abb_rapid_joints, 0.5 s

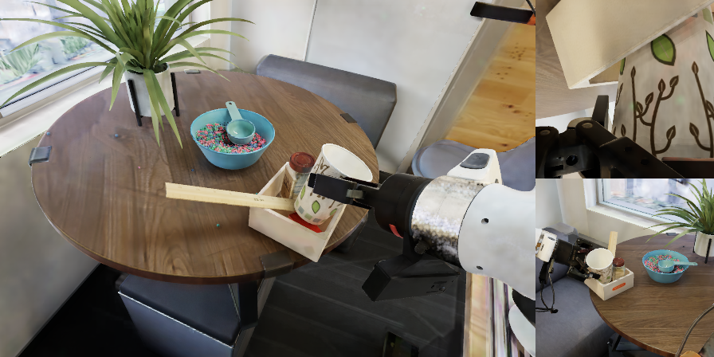R joints -41 -54 76 -155 -17 165 109, 483 165 99, 76 -43 -49, 62 70 35, 82. Camera 423 523 399, 33 -67 -66, -85 -51 10
MoveAbsJ [-40.5,-54.1,76.2,-155.4,-16.9,165.3,108.6], vmax, fine, tool0;
g_MoveTo 82.1;

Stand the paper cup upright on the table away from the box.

MoveAbsJ [-29.5,-52.8,61.1,-153.6,-17.8,153.5,96.7], vmax, fine, tool0;
